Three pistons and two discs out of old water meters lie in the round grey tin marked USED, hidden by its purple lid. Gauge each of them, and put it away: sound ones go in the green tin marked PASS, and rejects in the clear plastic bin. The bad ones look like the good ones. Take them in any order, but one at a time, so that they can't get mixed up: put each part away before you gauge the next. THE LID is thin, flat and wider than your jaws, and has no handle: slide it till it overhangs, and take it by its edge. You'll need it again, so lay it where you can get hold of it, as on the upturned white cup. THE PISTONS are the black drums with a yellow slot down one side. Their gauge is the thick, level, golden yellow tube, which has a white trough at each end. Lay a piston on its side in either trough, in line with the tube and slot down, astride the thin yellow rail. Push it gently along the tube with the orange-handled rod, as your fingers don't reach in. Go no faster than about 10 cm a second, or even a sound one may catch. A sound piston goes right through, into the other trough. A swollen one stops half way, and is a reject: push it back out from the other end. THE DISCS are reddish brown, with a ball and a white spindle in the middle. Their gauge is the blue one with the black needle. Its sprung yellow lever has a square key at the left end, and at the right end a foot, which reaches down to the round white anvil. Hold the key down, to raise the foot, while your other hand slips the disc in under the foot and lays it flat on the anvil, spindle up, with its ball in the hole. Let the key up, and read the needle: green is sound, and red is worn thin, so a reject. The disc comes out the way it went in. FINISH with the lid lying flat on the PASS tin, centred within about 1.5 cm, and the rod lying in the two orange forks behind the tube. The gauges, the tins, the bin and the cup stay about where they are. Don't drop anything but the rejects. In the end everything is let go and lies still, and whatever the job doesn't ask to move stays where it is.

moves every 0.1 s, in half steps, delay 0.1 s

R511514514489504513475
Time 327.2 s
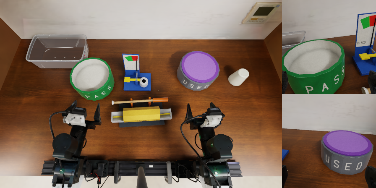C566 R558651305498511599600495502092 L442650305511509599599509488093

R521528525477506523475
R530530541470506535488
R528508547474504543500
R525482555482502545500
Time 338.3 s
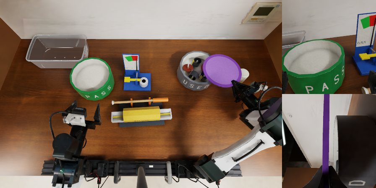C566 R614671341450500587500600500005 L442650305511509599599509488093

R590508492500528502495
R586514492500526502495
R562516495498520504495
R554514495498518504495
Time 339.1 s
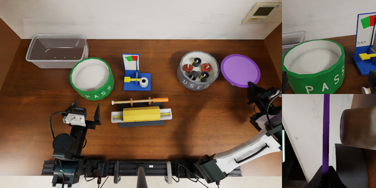C566 R633670339467500595501600500005 L442650305511509599599509488093

R532520498498510504495
R528522497498510504495
R526522497498510504495
R524524497498508502495
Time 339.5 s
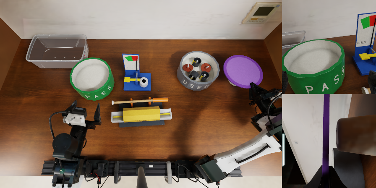C566 R635672338470500595501600500005 L442650305511509599599509488093

R520526499500506502495
R516524499
R514520499
R514512499
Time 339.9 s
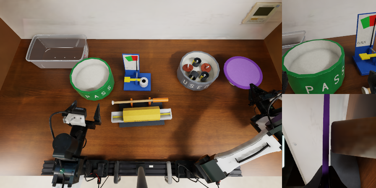C566 R637675338472500596500600500005 L442650305511509599599509488093

R514506499
R514506499
R512508499
R512508497
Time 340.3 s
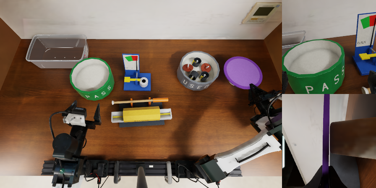C566 R637675338472500596500600500005 L442650305511509599599509488093

R508506498
R504504500
hold
hold
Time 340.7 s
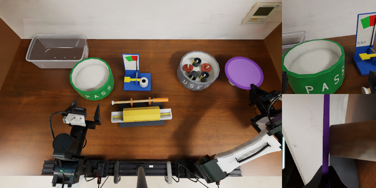C566 R638675338473500596500600500005 L442650305511509599599509488093

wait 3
R500504500498502500521
R500504500500502500521
R498502496498502502515
R494502494
R497500476498502498500
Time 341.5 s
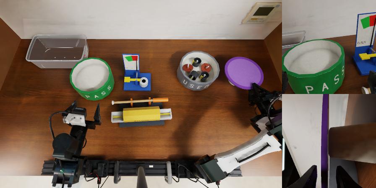C566 R639675338475500597500600500025 L442650305511509599599509488093

R502496458500506494500
R500486452501506478500
R494466458506504460500
R472444467503494444500
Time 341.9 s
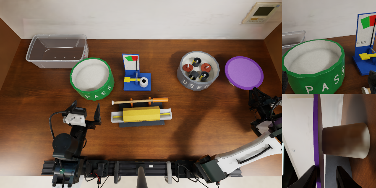C566 R641678333480502598501600498025 L442650305511509599599509488093

R456436468499488436500
R434432465493480432500
R420430464491474428500
R437436475503476430500
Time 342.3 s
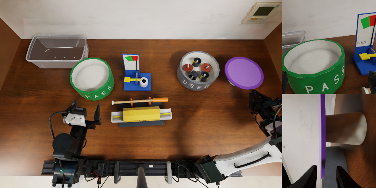C566 R635675328477516596507599485025 L442650305511509599599509488093

R441442485505476430500
R429458487494478448500
R422452492490476450500
R420442504491474446500
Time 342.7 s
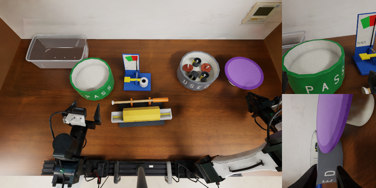C566 R625670323472529591526594478025 L442650305511509599599509488093

R420442512489474444530
R423448516488476449530
R425454522486476451515
R427458525484478453500
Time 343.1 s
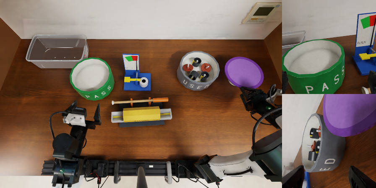C566 R613663325469545584549583473054 L442650305511509599599509488093

R431460533484478451500
R438452539486478451500
R442450543486480451500
R444452545486480451500
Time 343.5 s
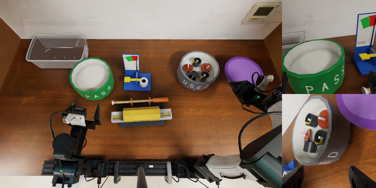C566 R602660330471561573568567471054 L442650305511509599599509488093

R446454545486480451500
R448452544486482451500
R448450544486482453500
R448452544486482453500
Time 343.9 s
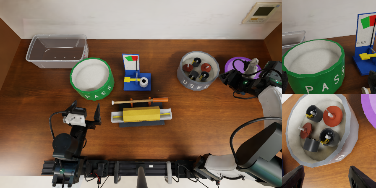C566 R593657337477574564583549473054 L442650305511509599599509488093

R450458540486482455500
R456472534484484459500
R467486524485488469500
R471488515487490473500
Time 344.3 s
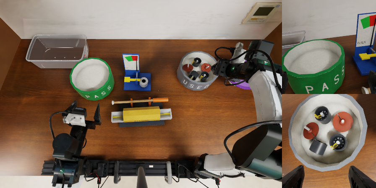C566 R583650345490584554594525479054 L442650305511509599599509488093

R472486511489490476500
R470484509491490478500
R472486507493490482500
R476488505493492484500
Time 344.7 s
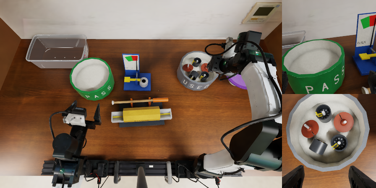C566 R579649348498588548597513481054 L442650305511509599599509488093

R476490501493492486500
R476490501491492488500
R474490499491492488500
R474490499493492488500
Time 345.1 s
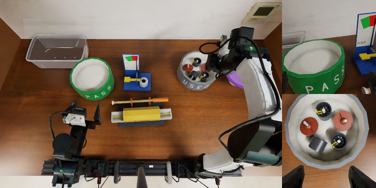C566 R577648348503590544598506482054 L442650305511509599599509488093

R478492499496492492500
R486492499498494496500
R490494498
R488494497
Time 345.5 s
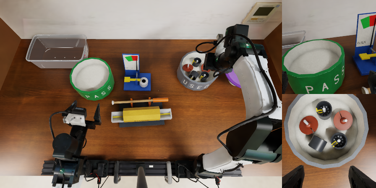C566 R576647348507591542599500484054 L442650305511509599599509488093

R486494497500494500500
R486494497500494502500
R486494499500494502500
R490494498
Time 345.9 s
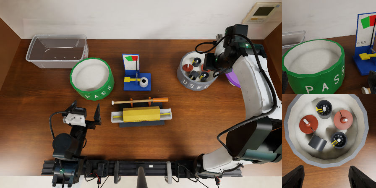C566 R575647348507591541599500484054 L442650305511509599599509488093

R492494500
R494496500
R496496500
R496496500
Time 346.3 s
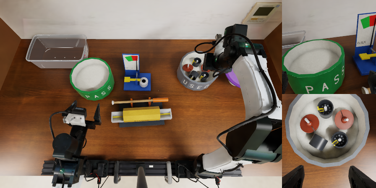C566 R575647348507591541599499486054 L442650305511509599599509488093

R498496500
R498496500
R498496500
hold
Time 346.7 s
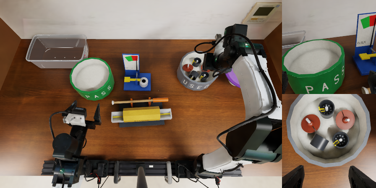C566 R575647348506591541599500486054 L442650305511509599599509488093

hold
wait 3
R498508506502484498471 L515518517488502501500
R497520514504466496471 L532536535476506499500
R493528526508454498485 L544536548472506499500
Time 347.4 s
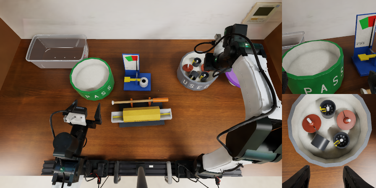C566 R574647348505591541599500487041 L443649306512509599599509488093

R493544528508448502500 L546512552480502499500
R493560526504448504500 L549480556490498498500
R493574526500448506500 L549476558490496498500
R489578527500446508500 L549480558488496499460
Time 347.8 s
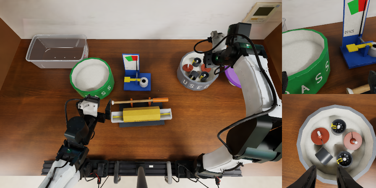C566 R572646355495586551599499511026 L453656314519525595597507479093

R487574527502446508500 L549482558490496498460
R489566529506446508500 L551484560490498498460
R490558533510446508500 L553486562488500499460
R490550539512444509500 L551494562488500499460
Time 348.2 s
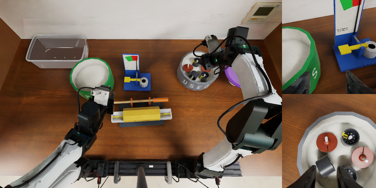C566 R570654360480584550593501537026 L462658322519537591597507477042

R490542543516444509500 L551504562486502499478
R490538541516444509500 L547516562484504499500
R490542537516444509500 L545520562484504499500
R492544536516446507500 L543522562484506499500
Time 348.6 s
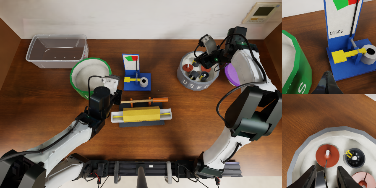C566 R568659366463579548580500560026 L469660332520546587597506475000

R492544536516446507500 L543526562484508497500
R489548525509454514500 L541530562482510497500
R489548515503462518500 L535530558484510495500
R494542506501474518500 L524520545488508495500
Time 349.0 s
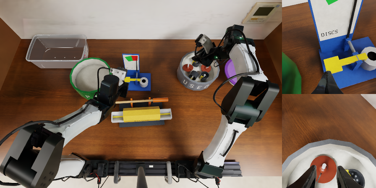C566 R565664372447575540559499580026 L476668343521556580596505471000

R498540504501486514500 L516520533490506496500
R500538502498492510500 L513522523490506496500
R502538500494496508500 L511524522490506496500
R502542498492498508500 L509522518490504496500
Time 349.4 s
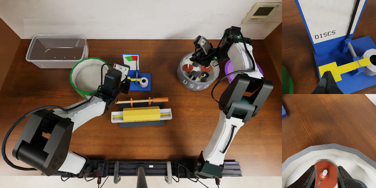C566 R564666374440572536552500585026 L478673348523562575595502469000

R502542496492500506500 L509516518492504498500
R502540496492500506500 L509508516494504498500
R502538494490500506500 L507508514498502496500
R504538494490500506500 L505508514502502496500
